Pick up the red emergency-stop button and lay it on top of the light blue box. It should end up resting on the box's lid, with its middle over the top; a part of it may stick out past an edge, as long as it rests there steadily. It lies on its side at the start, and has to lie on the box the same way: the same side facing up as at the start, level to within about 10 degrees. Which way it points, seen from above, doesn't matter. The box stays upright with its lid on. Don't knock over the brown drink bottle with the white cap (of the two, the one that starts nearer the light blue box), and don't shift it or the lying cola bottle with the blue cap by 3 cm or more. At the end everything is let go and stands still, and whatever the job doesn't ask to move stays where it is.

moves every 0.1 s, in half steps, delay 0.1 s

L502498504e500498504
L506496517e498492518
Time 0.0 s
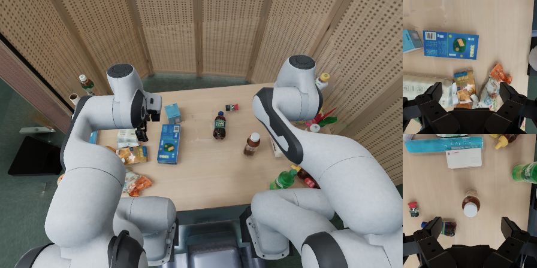C562 R565700372500600503504503400085e570617252 L442702366500600499501499400085e445616249

L513490537500500502500e494482540
L524488565500500504500e493472570
L539488594497500506500e490460604
L555494622497498508500e491454638
L571504645495498508500e494452670
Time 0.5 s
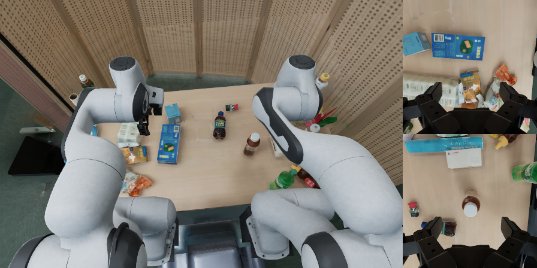C562 R565700372500600503504503400085e570617252 L444699371499600501500501400085e444615252

L587516665495500510500e502460695
L602532678495500510500e512472716
L621548688495500510500e523488729
L639568692497500508500e534510736
L657588689497498506500e546532739
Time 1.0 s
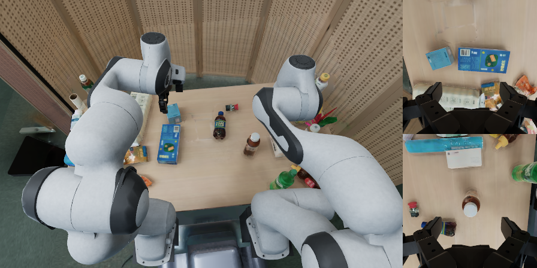C562 R565700372500600503504503400085e570617252 L460699396496600502500502400085e444609279

L672606681e558556734
L624586632e546550675
L629596625498498502500e555568666
L640608617e562584656
L662626616502496500500e574604658
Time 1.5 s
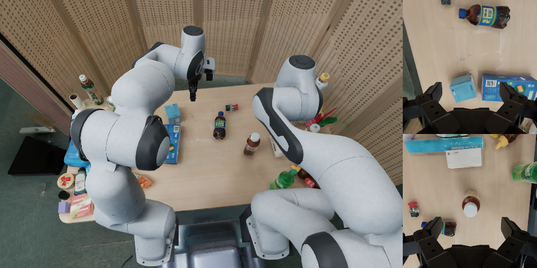C562 R565700372500600503504503400085e570617252 L489715424496600500499500400085e454616316

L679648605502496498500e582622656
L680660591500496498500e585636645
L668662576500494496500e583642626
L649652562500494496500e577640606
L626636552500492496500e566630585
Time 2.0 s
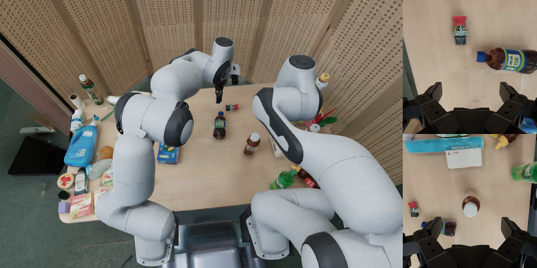C562 R565700372500600503504503400085e570617252 L518737435498600500500500400085e465631337

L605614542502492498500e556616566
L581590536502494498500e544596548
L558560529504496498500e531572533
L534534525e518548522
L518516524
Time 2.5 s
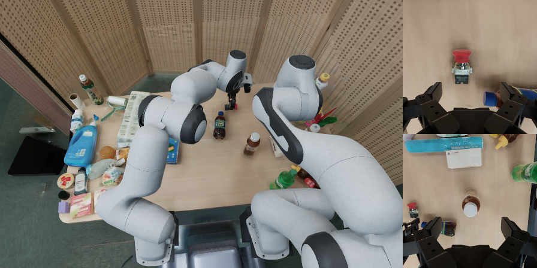C562 R565700372500600503504503400085e570617252 L536758438500600498502498400085e475649348

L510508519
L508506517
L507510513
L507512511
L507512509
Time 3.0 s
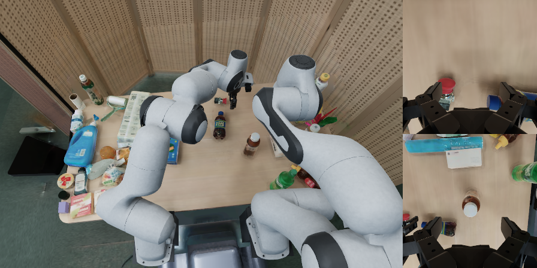C562 R565700372500600503504503400085e570617252 L537759440500600499503499400085e475651349

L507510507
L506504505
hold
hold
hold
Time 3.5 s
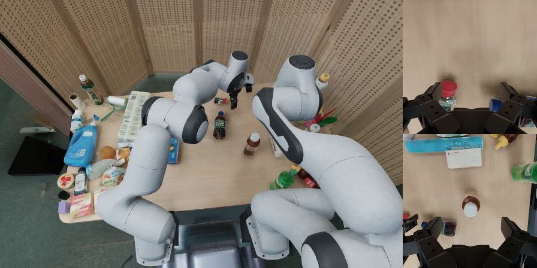C562 R565700372500600503504503400085e570617252 L538760441500600500503500400085e476653350

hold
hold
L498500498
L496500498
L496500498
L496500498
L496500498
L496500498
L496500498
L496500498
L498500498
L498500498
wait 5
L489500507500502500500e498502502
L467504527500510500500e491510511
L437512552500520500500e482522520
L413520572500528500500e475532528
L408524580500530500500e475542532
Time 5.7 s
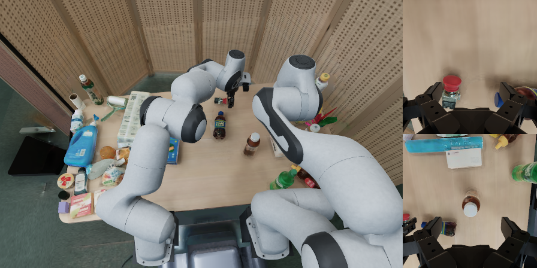C562 R565700372500600503504503400085e570617252 L535760443500600500500500400085e475653350

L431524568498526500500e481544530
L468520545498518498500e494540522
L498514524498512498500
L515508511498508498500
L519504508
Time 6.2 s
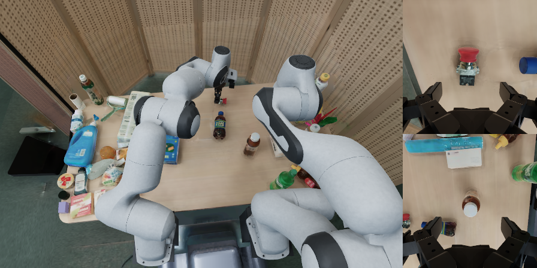C562 R565700372500600503504503400085e570617252 L520763453499600501488501401085e469656354

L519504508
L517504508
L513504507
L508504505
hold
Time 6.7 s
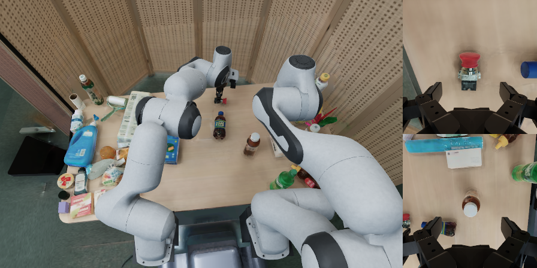C562 R565700372500600503504503400085e570617252 L522764454500600501486501401085e470657354

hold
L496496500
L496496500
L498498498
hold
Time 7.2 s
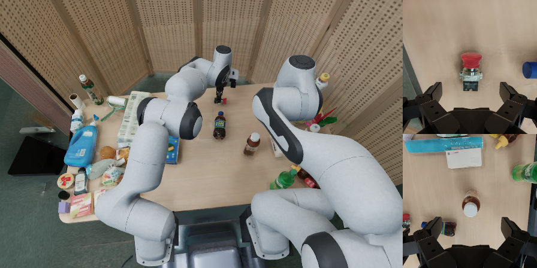C562 R565700372500600503504503400085e570617252 L522764455500600500486500401085e471659355

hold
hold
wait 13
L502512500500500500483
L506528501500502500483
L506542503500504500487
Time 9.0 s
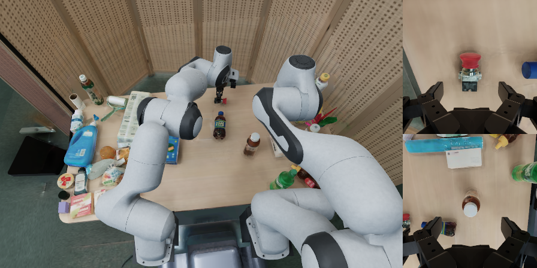C562 R565700372500600503504503400085e570617252 L522764454500600500485499401076e471659355

L508556505500506500500
L507560509502506500500
L509558515504504498500
L508546519506504499500
L508534521506504499500
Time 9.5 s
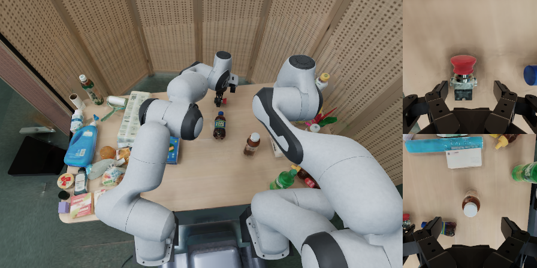C562 R565700372500600503504503400085e570617252 L522772452499600497484497401068e472662356

L508522523506504499500
L510512523506504499500
L510510525506504499500
L510508525506504499500
L508510523506504499460
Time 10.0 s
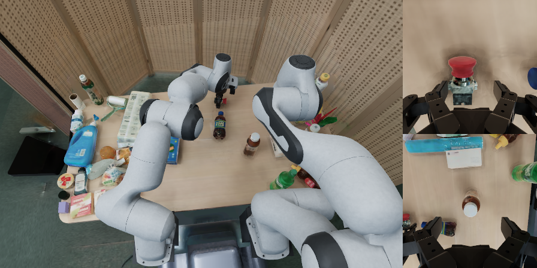C562 R565700372500600503504503400085e570617252 L522774452499600497484497401068e472663356

L506510521506502499460
L505510514504502500460
L501506508502502500460
L502502504502500502460
L500500502500500502460
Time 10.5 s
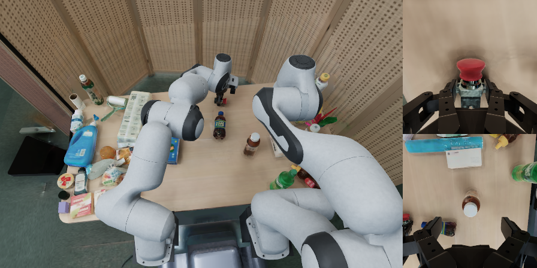C562 R565700372500600503504503400085e570617252 L523775454500600500483500402040e472665357

L500500500500500500460
L498500498500498500460
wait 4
L496484498
L496468498
L488430495
L483392490
L469362483
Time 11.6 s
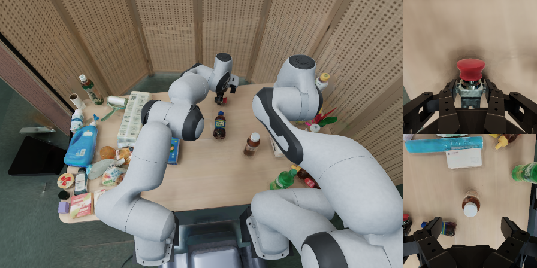C562 R565700372500600503504503400085e570617252 L523775455500600501482501402040e472665357

L455346468
L446362457492500501490
L445384447492500501490
L459426448490502499490
L473458449490504499490
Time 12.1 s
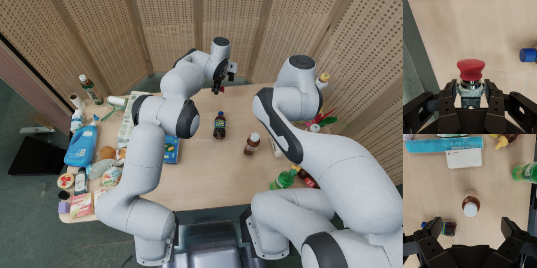C562 R565700372500600503504503400085e570617252 L517751457499600504484504401040e469652352

L486480455490504497490
L494488459490504497490
L495488463492504497490
L497484468492504497490
L497482472494502497490
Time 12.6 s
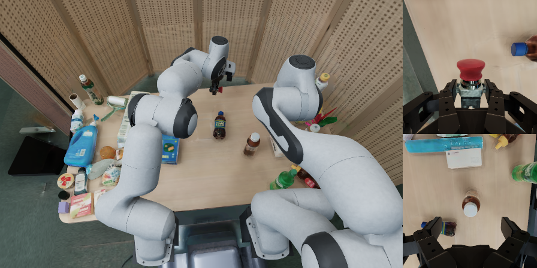C562 R565700372500600503504503400085e570617252 L515750454498600502484502401040e467648350

L496484480
L495490487
L497496494
hold
L502506502
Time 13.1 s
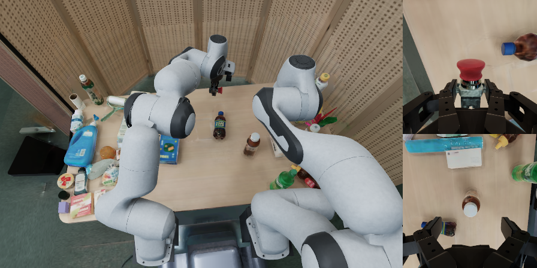C562 R565700372500600503504503400085e570617252 L515747451499600500483500401040e466645349

L504506504
L503504506
L503504506
L503504506
L503504506
L503504506
L503502506
L503502506
L503502506
L503502506
L503502506
L504502504
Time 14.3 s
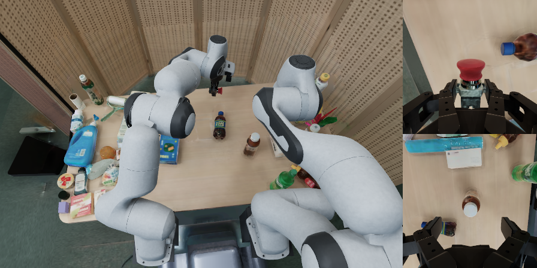C562 R565700372500600503504503400085e570617252 L515747451499600500483500401040e466645349

L502500502
hold
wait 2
L488500499e494494497
L450502493e481478490
L395506484500502500490e462456478
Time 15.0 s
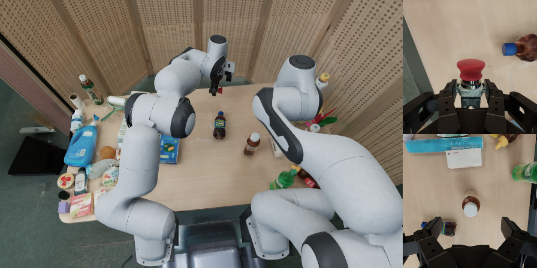C562 R565700372500600503504503400085e570617252 L515748451500600500483500401040e465645349

L332508466e439428460
L281506437e421402440
L254502405e413384418
L318492409e435402424
L330490386e442402412
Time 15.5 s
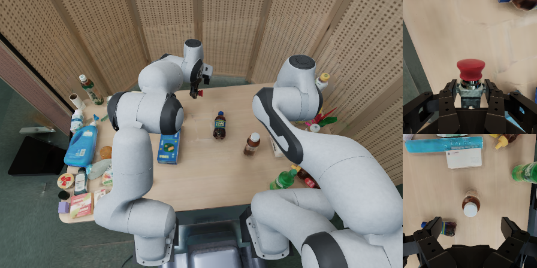C562 R565700372500600503504503400085e570617252 L489752450499600499483499401040e457639347

L349492373e450408407
L359496370e457416406
L386496385e465430418
L430492415e478448436
L467488441
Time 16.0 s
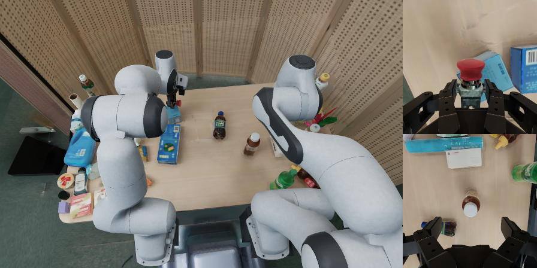C562 R565700372500600503504503400085e570617252 L459753435499600498483498401040e448627336

L492488461
L499490472
L498492476
L496494476
L496496476
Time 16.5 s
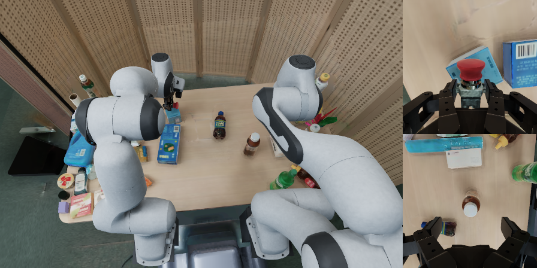C562 R565700372500600503504503400085e570617252 L456752431499600499483499402040e446624333

L496498480
L495498487
L496500496
hold
L498502504
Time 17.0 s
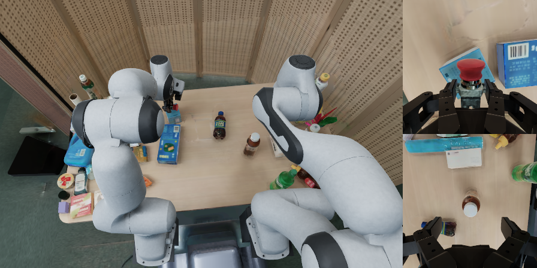C562 R565700372500600503504503400085e570617252 L456751428500600500482500402040e446622330

L497504506
L500504504
L500504504
L500504504
L502504504
L502504504
L502504504
L502504504
L502504504
L502502504
L502502504
L502500504
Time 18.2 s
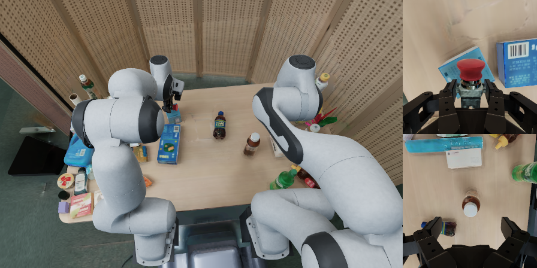C562 R565700372500600503504503400085e570617252 L455751428500600500482500402040e446622330

L502500504
hold
hold
hold
hold
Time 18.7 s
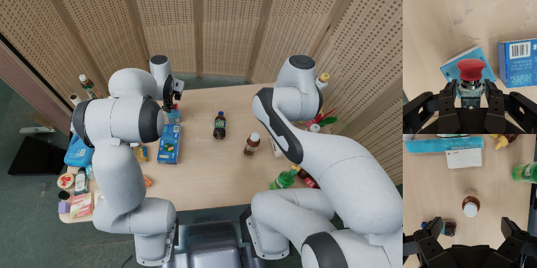C562 R565700372500600503504503400085e570617252 L455751428500600500482500402040e446623331

hold
L500504500
L500510502
L498514504
L498518504
L497520506
L497518506
L497518506
